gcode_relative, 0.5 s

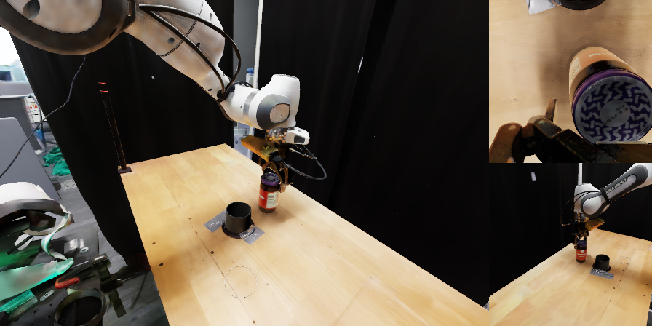R 720 110 100, 0 0 -100, -1 100 0, 88. Camera 320 -324 480, 48 75 -46, 85 -52 4

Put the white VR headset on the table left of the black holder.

G91 G1 X-9.0 Y0.9 Z31.8 A0.3 B0.3 C0.2 S87.6
